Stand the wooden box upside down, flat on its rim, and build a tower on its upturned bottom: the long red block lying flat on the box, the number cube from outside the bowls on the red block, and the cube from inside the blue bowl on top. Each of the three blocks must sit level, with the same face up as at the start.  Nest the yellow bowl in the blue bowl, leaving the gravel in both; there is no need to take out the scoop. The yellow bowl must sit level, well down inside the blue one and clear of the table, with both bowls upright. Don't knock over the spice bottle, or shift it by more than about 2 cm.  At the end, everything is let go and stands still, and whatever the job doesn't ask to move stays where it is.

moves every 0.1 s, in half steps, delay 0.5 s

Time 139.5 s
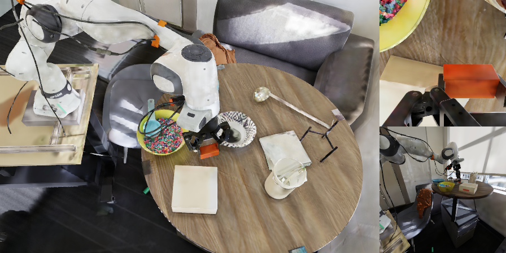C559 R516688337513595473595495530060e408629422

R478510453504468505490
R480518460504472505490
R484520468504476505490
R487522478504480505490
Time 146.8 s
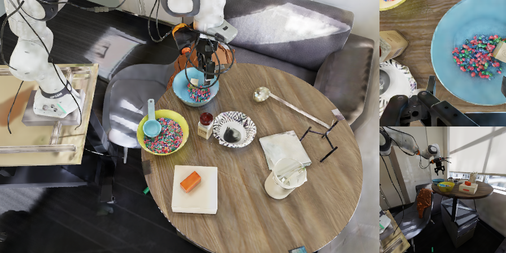C559 R515681408498598480477519595081e399616440

R535512551490476510500
R538514556490474510500
R536512545490480507500
R537510538490482507500
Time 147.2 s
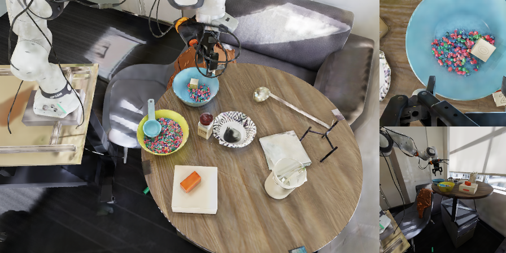C559 R517684420496598479464518591081e401618443

R534508528491484506500
R533506522492486504500
R531506518492490504500
R529504514490492503500
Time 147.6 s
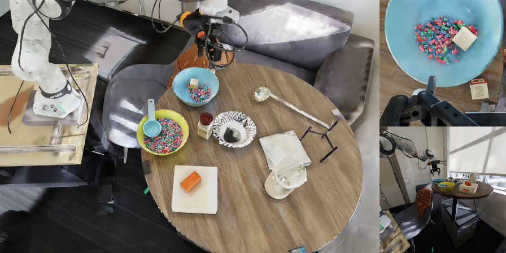C559 R518686430494597477451517586081e404620446

R528504509492494501500
R528504506492494501500
R525504504492494501500
R525502504492494501500
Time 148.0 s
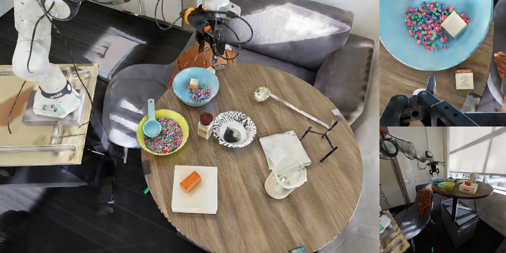C559 R520687436492597475444516581081e406622448

R524502505492494501500
R523502502493496500500
R522500497493498500500
R520500493493500500500
